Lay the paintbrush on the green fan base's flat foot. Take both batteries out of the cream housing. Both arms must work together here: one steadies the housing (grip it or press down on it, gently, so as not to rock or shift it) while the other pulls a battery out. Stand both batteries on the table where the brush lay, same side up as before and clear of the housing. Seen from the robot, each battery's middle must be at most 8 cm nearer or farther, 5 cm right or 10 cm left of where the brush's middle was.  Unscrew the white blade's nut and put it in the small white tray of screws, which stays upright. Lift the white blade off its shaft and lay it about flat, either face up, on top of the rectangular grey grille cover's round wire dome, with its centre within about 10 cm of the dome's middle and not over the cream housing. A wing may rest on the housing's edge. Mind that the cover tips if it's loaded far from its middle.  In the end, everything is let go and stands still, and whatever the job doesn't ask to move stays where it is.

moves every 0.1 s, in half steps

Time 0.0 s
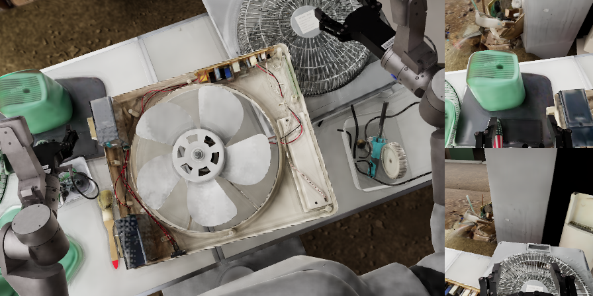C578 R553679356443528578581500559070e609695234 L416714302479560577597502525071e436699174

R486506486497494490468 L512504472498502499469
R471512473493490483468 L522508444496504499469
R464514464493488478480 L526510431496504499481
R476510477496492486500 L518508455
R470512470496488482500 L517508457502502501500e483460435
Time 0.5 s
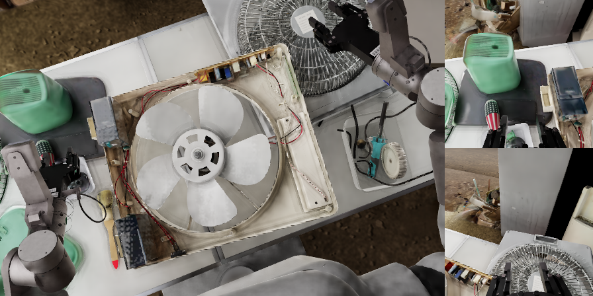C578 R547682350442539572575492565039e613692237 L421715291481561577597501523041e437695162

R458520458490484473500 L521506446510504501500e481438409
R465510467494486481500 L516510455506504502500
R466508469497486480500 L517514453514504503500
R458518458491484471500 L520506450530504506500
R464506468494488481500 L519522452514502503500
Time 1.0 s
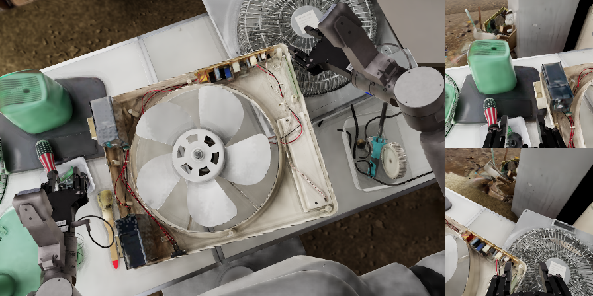C578 R537687340444557560564484575039e620686245 L425716280482546587598501520041e437680142

R472502477499490485500e522470540 L521534448500502500500
R469510472496488482500e524464547 L522526444502504501500
R465512467493486478500 L528534433499506497500
R477504481496492486500 L518524455
R469504474498488482500 L513532464489502488500
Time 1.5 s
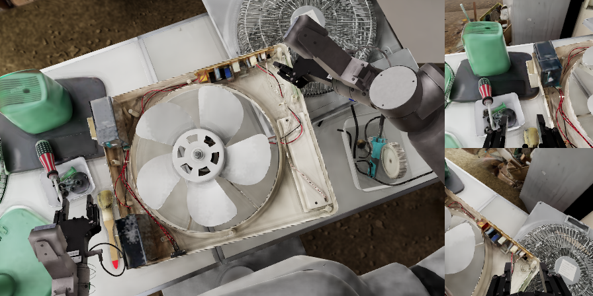C578 R530690333447567552554479581039e623678257 L430722268486546587598498517041e440669132

R458514458492482474500e546370599 L515536465485504478500
R476510472496486475500e530394578 L509524474488504485500
R478508477499488474500e503404582 L506520483486502486500
R462512463494484470500 L510528482478502477500
R472504477497488478500e480414576 L503514491488502485500
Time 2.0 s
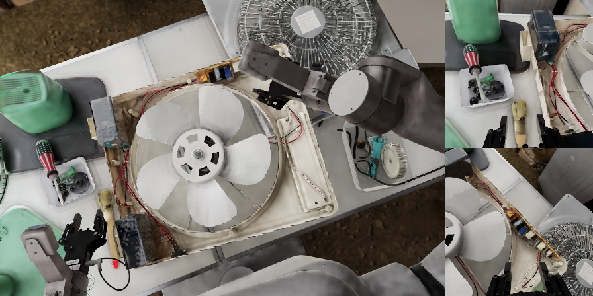C578 R521695323456580540539477589039e625655276 L433730262497560580597482517041e438666132

R470504477499488474500e460410583 L500512494485502488500
R461506467496484469500 L506526489474500482500
R466500477498486476500e446414570 L499512497484500492500
R466500477499484474500e429412568 L499506502482500496500
R458504470497482471500 L504516495469500491500
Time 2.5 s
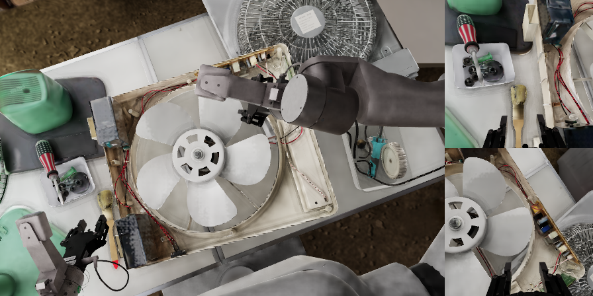C578 R512698314470591529522477595039e612636294 L434736258505576565594474522041e432668136

R467502480498486480500 L501506503480502497500
R466506477498486480500 L502518505489500488500
R460514463492486474500e396426537 L510548489483498475500
R467508473496488482500 L501538492489496483500
R467506480498488480500 L497512501
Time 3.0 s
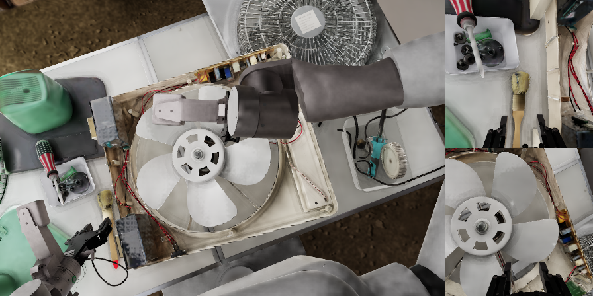C578 R504701305485597521507479598039e590622303 L435743257514582555590466526041e429673141

R460514463493484472500e382426509
R467508473497486480500e409432500
R470504483498490482500
R469510474495488479500
R467510473496488482500 Le489492500
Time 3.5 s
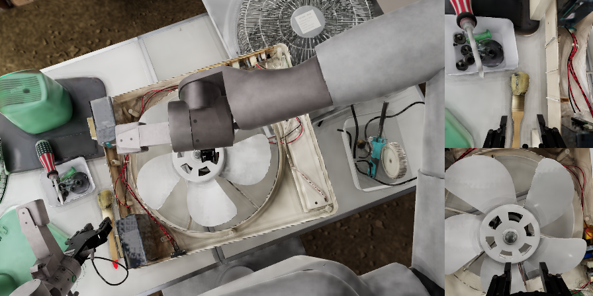C578 R495705296502599513492487599039e566609303 L436742258515582556590466527041e429674142

R482504491501494490500 Le489492502
R487504495501494490500e452468479
R485506488498494489500e445466474
R484502492499494491500
R487502495500496494500
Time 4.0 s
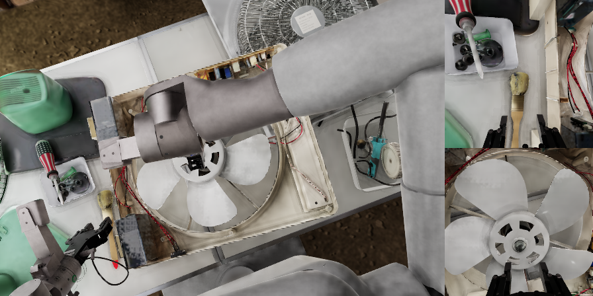C578 R491706293510599511485490598039e553603298 L436743257515582556590466527041e428673142

R487504493498496493500e463480478
R490504492498496493500e462478476
R490500499502496494500
R489502496500496494500
R491504495e470482477
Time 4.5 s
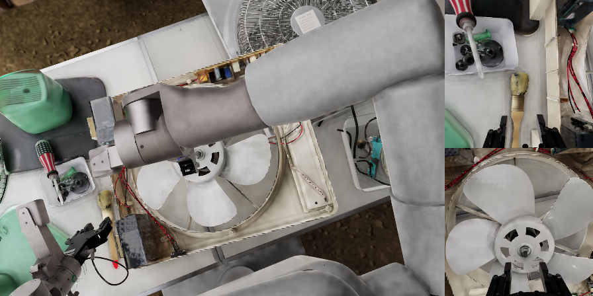C578 R489707290515598510481493598039e546600294 L436743257515582556590466527041e427673142

R496502499e481482481
R502496507
R501498504
hold
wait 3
R504526506 L501514509495510509500
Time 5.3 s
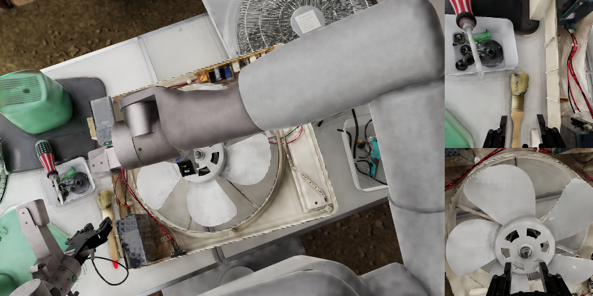C578 R488708290515598510481492598039e544598292 L436743257514583555591467526041e427673143

R509546510 L503526516492516516500
R514550507 L503524522494518517500
R508528501e490504499 L504510514497510509500
R504518499e489498494 L501512515495508509500
R503514503 L503518516494512511500e470508536
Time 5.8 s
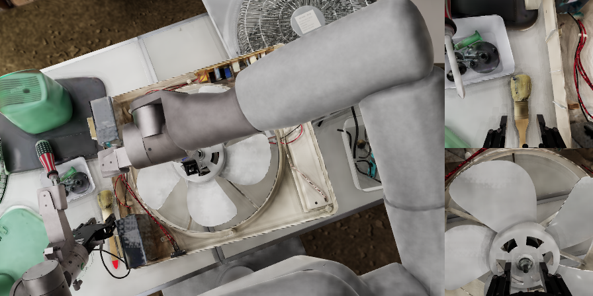C578 R490716292515598510481493598039e542601293 L436749261511587548596479517041e422677150

R504514501 L504518518496512511500e468504537
R503514499 L501514515497510509500
R501508498 L501506509499506504500
R501504498 L499506508
L499510508
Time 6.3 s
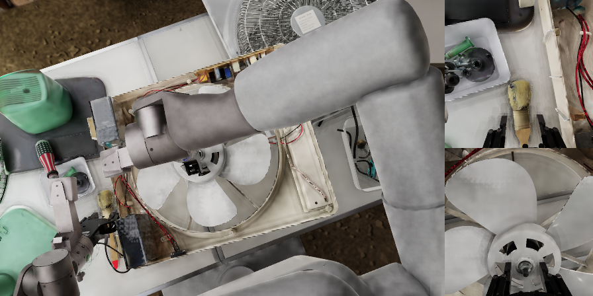C578 R490717292516598510481493598039e542602293 L437752263509589545598484512041e417678156

L501510509e486498514
L503510510e486496514
L499510508
R500502500500502500461 L500504506499500502468
R500500500500502500461 L500504500500500500468
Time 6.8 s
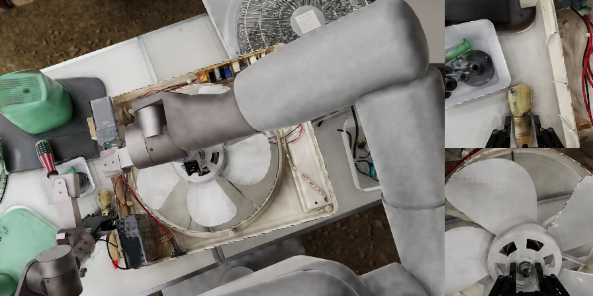C578 R491718292516598510482493598024e542602293 L437754264508589545598485512026e416678158

R500500500500500500475 L504500501501500498480
R500500500500500500477 L500500500500500500486
R500500500500500500477 L497498501500500500486
R500500500500500500477 L499498502500500500486
hold
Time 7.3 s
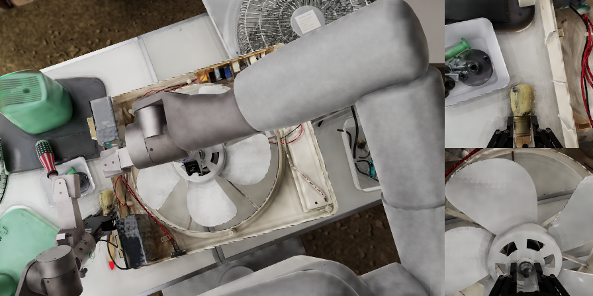C578 R491718292516598510482493598024e542602293 L437754264509589545598484512023e416678157

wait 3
R500500500496484499490 L495472490
R500500500495468496490 L489446477
R500500500496480499490 L488460481
R500500500496482499490 L480468474500494506490
R500500500497472497490 L469460462497488509490e491454471
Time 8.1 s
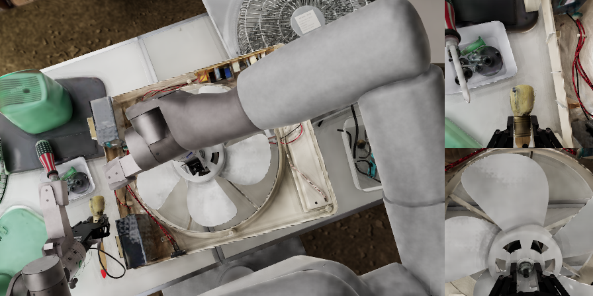C578 R490718292516598510461497592024e543603294 L433745259506589545598486516023e415671152

R500500500499478497490 L476466470497490508490e488460479
R500500500497474497490 L478480477506490508490
R500500500495464496490 L475484474514488509490
R500500500495462496490e505502504 L483490475525492507490
R502500501495462496490e512510513 L494498481532494505490
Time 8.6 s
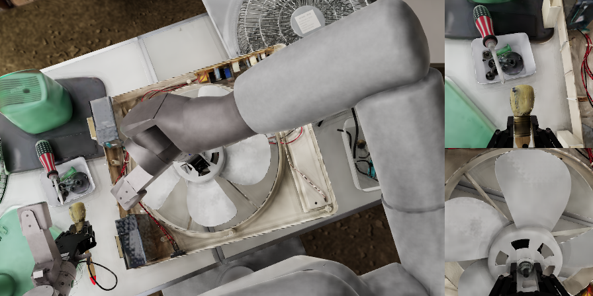C578 R490718292516598511435502576024e541601292 L427738256494580559597491523023e417661142

R501500498492464497490 L490502469526488509490
R500498500492464497490 L478498465523484514490
R500498500495464496490e509510510 L465496467516480516490
R500498500495462496490e513520517 L457500466509474518490
R499500497492464497490 L447502475492476506490
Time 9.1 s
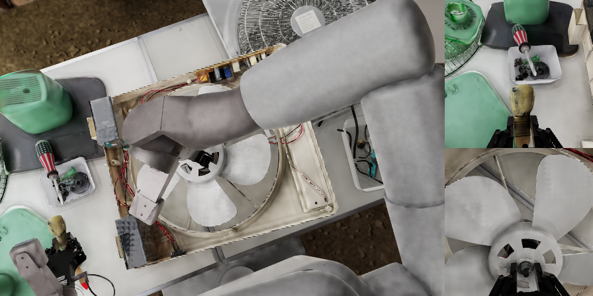C578 R490717292515598511413508549024e543602294 L418737248473569567592500538023e427656133

R500500500495464496490 L445510483478482490490
R500498500495464496490e512516513 L457492502474492491490
R500498500495462496490e517524519 L480492508470500487490
R499500497494480498490 L493488514485504495490
L492486516e471486517
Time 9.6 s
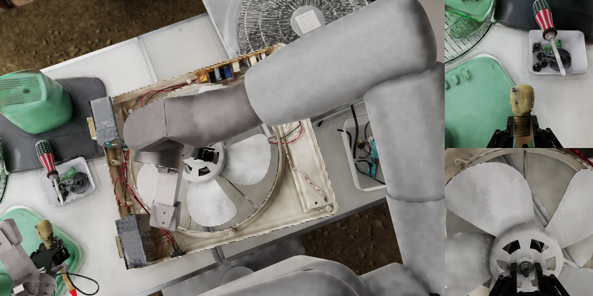C578 R491717292516598511404513524024e545605296 L411738247476583550590499544023e421659138

Le478482509
hold
hold
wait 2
R500498500498484499490 L494500500498498499490
R502498501494468498490 L487502500
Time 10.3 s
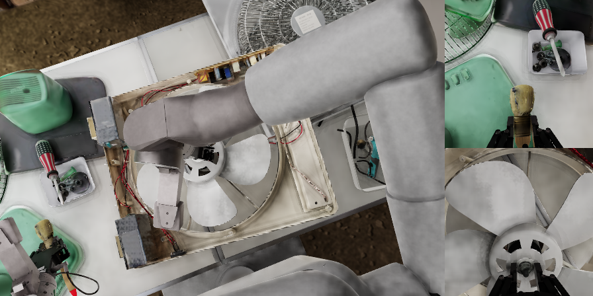C578 R490717292515598511402514515024e545605296 L411738247476584549590499544023e418657140

R502498501495468496490 L465506503491492497490
R502498501497474497490e507510509 L453512502484486492490
R500498500499480497490e509514510 L445504510487488495490
R501500498498488499490 L461502509491492497490
R500500500496482499490 L472508507
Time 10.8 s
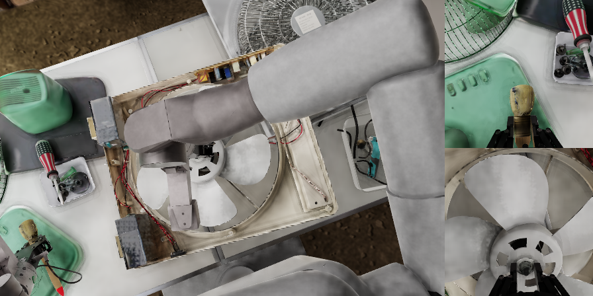C578 R490717292515598511401516494024e546606297 L402740248477590538585500552023e414661146

R500500500494476498490 L479514505
R502500501497480497490 L482516502
R502500501499488497490 L489508502
R502500501499488497490 L491508501
R500500500498484499490 L492510504
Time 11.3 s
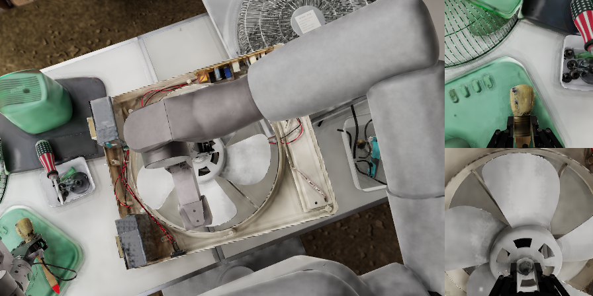C578 R490717292515598511404517477024e546606297 L399743248477590537585500552023e412661147

R500500500498484499490 L490514503
R502500501499484497490 L490512503
R502500501499486497490 L491510501
R500500500498494499490 L495506502
hold
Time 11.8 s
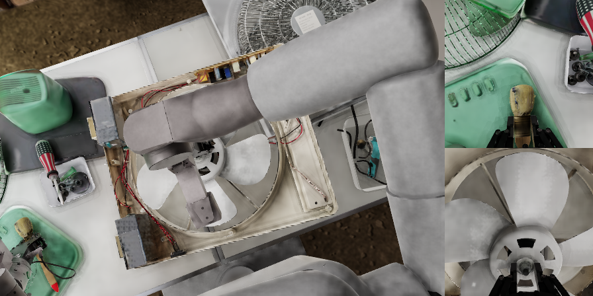C578 R490717292515598511407518467024e546606297 L397745249477590537585500552023e411661148

hold
hold
hold
R502500501499484497490 L498500499498500499517
R500500500497468497490 L498500499498500499517
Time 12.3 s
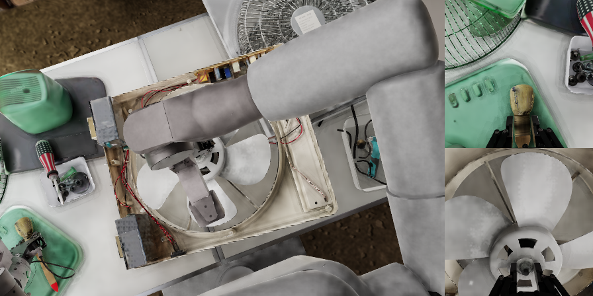C578 R490717292515598511410518459024e546606297 L397745249477590537585500552030e412661148

R500500500495464496490 L504484499511502506512
R500500500495464496490 L509468499523506512500
R500500500495464496490 L520466492525508513500
R500500500495466496490 L517470487523506512500
R500500500497480497490e502512505 L514484490513502505500
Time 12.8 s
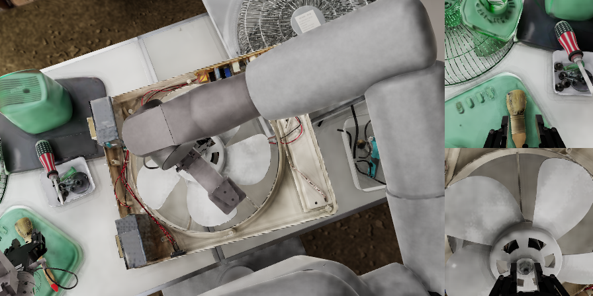C578 R490716292514598511428518433024e546606297 L399738249470578555588501547038e419657138

R500500500499484497490e504512508 L510488489509502503500
R500500500497480497490 L507480498514504507500
R500500500496482499490 L509486493511502504500
R500502500498486499490 L506488494509502503500
R500502500500490500490 L503492497508500503500
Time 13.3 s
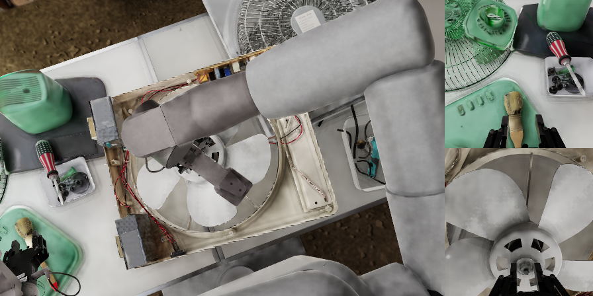C578 R490716292514598511439517423024e546608298 L400733249468570564590500544038e424653134

R500500500499480497490 L501498496
R500500500495468496490
R500500500495464496490
R500500500495464496490
R500500500493464495490e510530514
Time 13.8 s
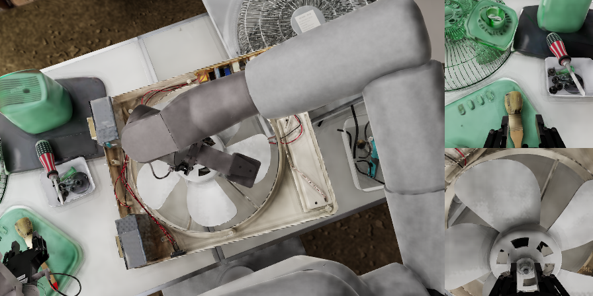C578 R490716292515598511466515407024e547611299 L400733249468569564589500545038e425653133

R500502500493464495490e511536517
R501504498495464496490 Le510508497
R501502498495464496490 Le510510497
R500502500492464497490
R500502500492464497490
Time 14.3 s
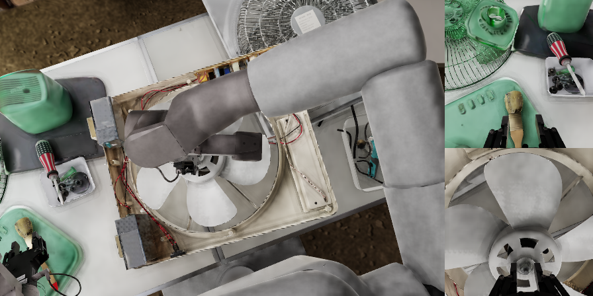C578 R490717292514599509497510401024e548615301 L400733249468570564589500545038e426654133

R501496503496460494490e461424459
R503496503496456492490e470446466
R503496503496454494490e483472481
R503498503496458494490
R504500501498462495490
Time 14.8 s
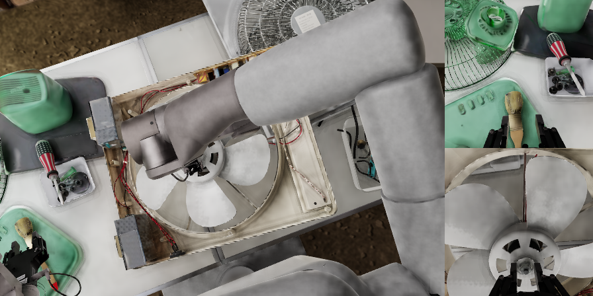C578 R490716292514599510534504406024e543605296 L400733249468570564589500545038e426654133

R502500501497462497490
R502498501495462496490e483468475
R503498503496464494490e486474478
R501492503499480496490
R500488500
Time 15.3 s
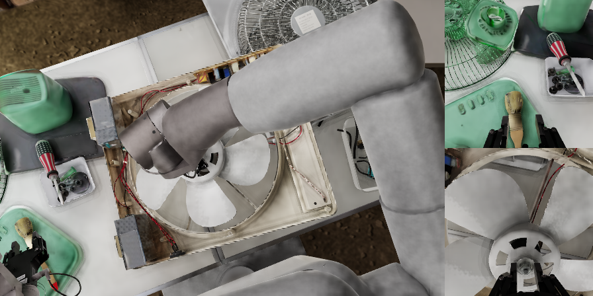C578 R490716292515598510557500418024e540601292 L400733249468570564589500545038e426654133

R500486500
R500492500e510504508
R498496499e509508510
R498502495
hold
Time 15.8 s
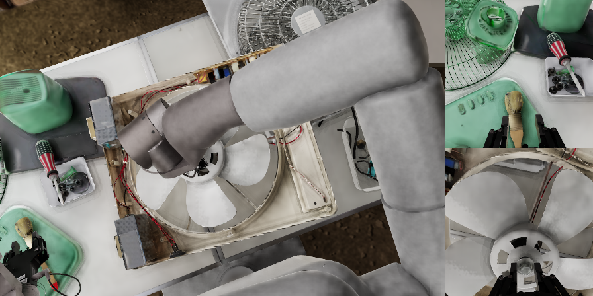C578 R490714292515598510557500418024e541601292 L400733249468570564589500545038e426654133

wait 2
R495464496
R490430492
R487446502510544508490
R492480506517590512490
R501502492511604512490
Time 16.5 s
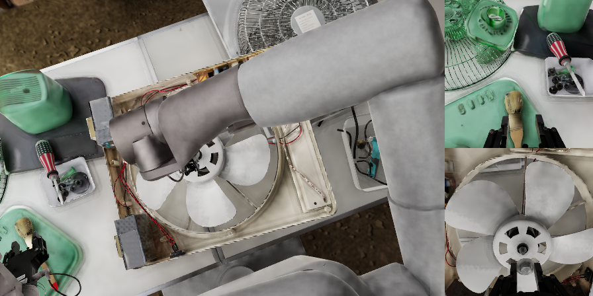C578 R488706289513599509530504405024e544598292 L400733249468570564589500545038e426654133

R502498505519624511490e442408395
R507494515528650510490e447412397
R510490527535676510490e465432420
R518488534537700509490e478446437
R530488536538718505490e489458454
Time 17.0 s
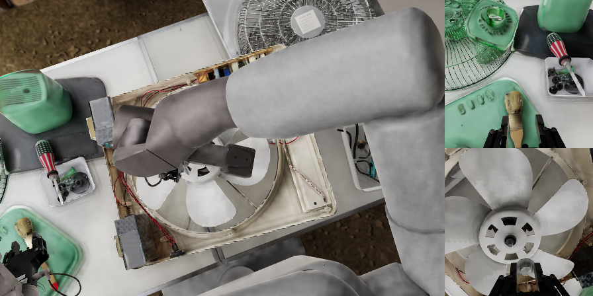C578 R483707287505600506472507404024e540591284 L400733249468570564589500545038e426654133

R542488536535734502490e499472472
R555488530532742499490e511486493
R564490523527744497490e519498511
R569492509520734498490
R562494492514716503490e528526540
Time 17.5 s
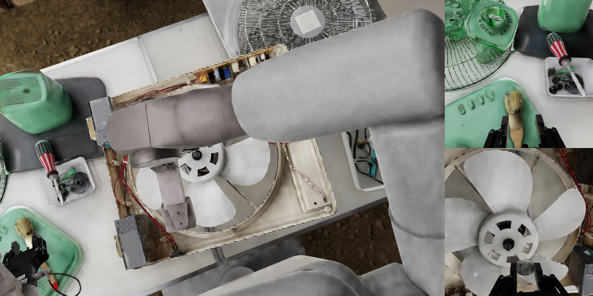C578 R483706292507599514400507495024e541590284 L400733249468570564589500545038e426654133

R552496491516696503490e535546557
R515504482497652509490e537566570
R480510478484608516490e534578571
R448514484477564522490e527580562
R432516489479532524490
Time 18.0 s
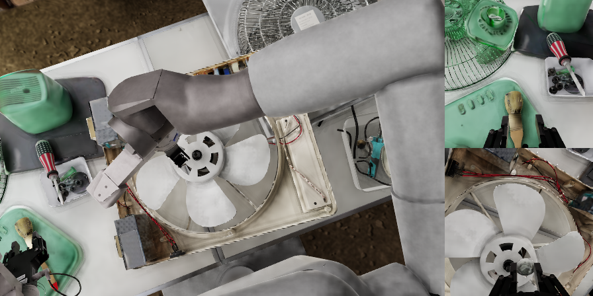C578 R477707291501600501432500573024e548603296 L400733249468570564589500545038e426654133

R431516492482526526490
R432514495482526526490
R434514494483524524490
R432516493483526524490e513580528
R435518492482526526490e517588525
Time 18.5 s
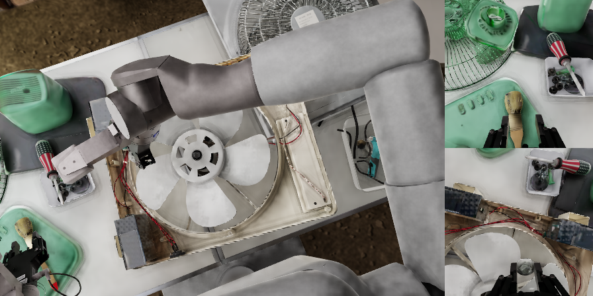C578 R459710290476597491451496587024e550619303 L400733249468570564589500545038e426654133

R438522489480526527490
R440524489481524525490
R440526489483524524490
R441532488488518517490
R441538486492512512490
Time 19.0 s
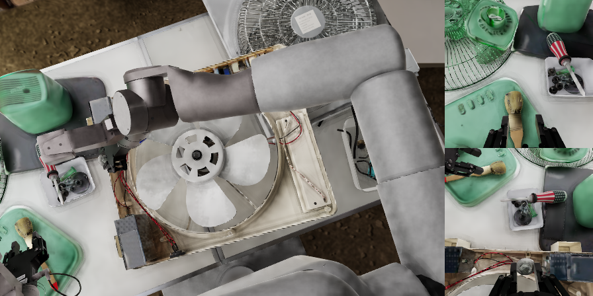C578 R442716289455588486469499595024e550637304 L400733249468570564589500545038e426654133

R438538484494510511490e465562484
R460526486496506505490e479548488
R462530487495506507490
R451538489497510509490
R448550484497510509490
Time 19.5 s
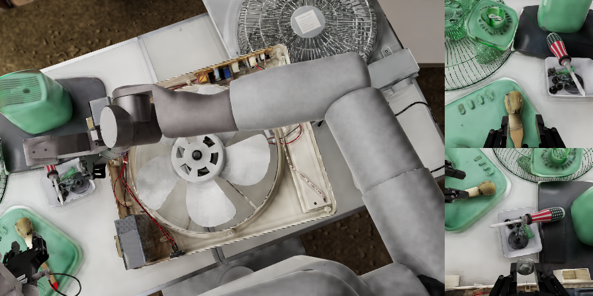C578 R429725286446583488477499597024e543649300 L400733249468570564589500545038e426654133

R465532485495506507490
R470536489496506505490
R458548492497508508490
R457556485497508508490e473560463
R479538488e488544474
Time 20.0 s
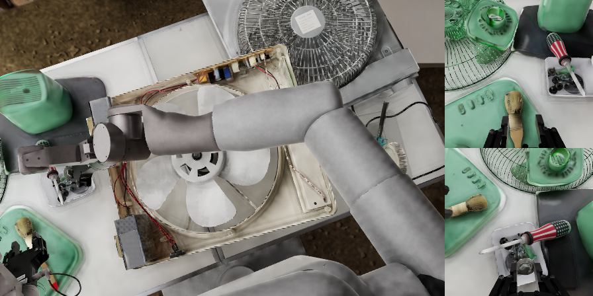C578 R420735284440580490483499599024e537659294 L400733249468570564589500545038e426654133

R491534488
R493538495
R496542494
R498534495
R497528497
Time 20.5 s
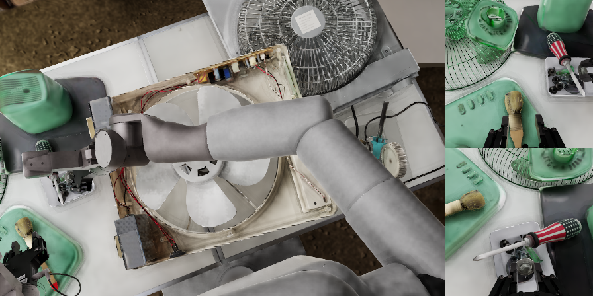C578 R418743284440579490484500599024e534664290 L400733249468570564589500545038e426654133

R499518497e500518489
R499514496e501518490
R498514493
R499516497
R499516497
